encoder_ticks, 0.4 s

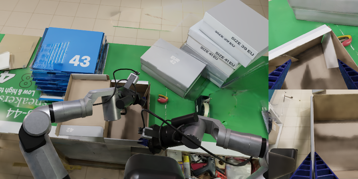R joints 74 -143 -91 -128 -126 33 -124, 282 14 100, -3 74 -67, 100 3 0, 7. L joints 69 156 88 -107 71 47 31, 526 56 111, 64 -31 -71, -43 -90 1, 103. Camera 19 28 1030, 49 3 -87, 10 -100 2
2886,422,1018,591,616,2423,639,7,2834,3818,3047,835,2851,2578,2398,103

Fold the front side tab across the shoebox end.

2886,422,1018,590,616,2422,639,0,2828,3862,3033,871,2791,2689,2213,103
